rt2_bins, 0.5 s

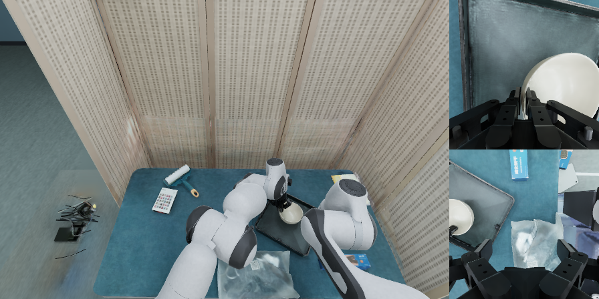R 334 -245 314, 1 2 -100, -100 1 -1, 85. L 586 -190 79, -13 -23 -96, -41 -87 27, 6. Camera -50 78 1161, 69 3 -72, 5 -100 1

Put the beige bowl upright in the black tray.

0 128 128 128 128 128 128 0 128 128 117 128 128 128 254
